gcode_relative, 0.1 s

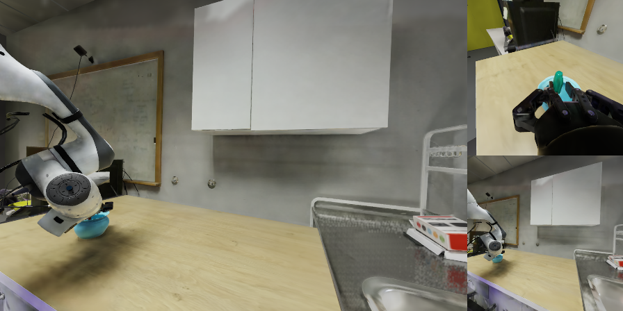R 417 175 89, 52 73 -44, 81 -59 -1, 35. Camera 26 -526 325, 94 34 -1, 34 -94 3

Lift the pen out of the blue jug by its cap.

G91 G1 X0.0 Y0.3 Z0.1 A0.0 B0.0 C0.0 S34.3
